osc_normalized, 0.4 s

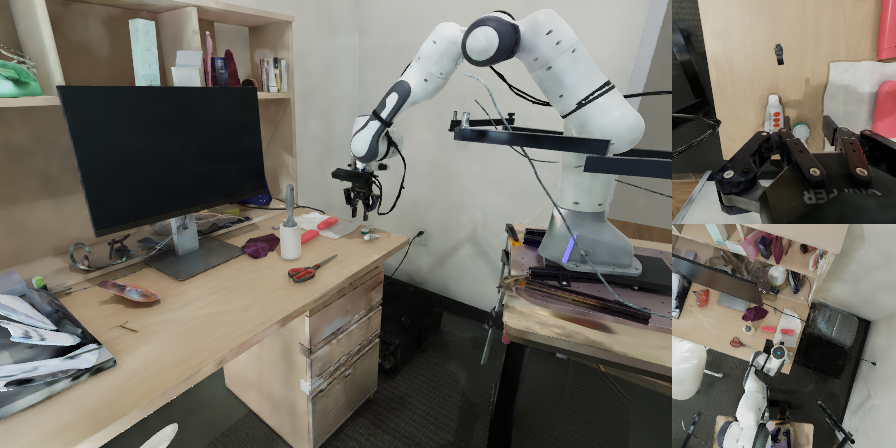R 626 -79 81, 3 1 -100, 98 -20 3, 45. Camera 172 1062 521, 40 -84 -36, -90 -43 0

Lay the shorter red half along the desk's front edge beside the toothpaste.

[0.352, -0.069, 0.029, -0.018, -0.008, 0.076, -0.25]
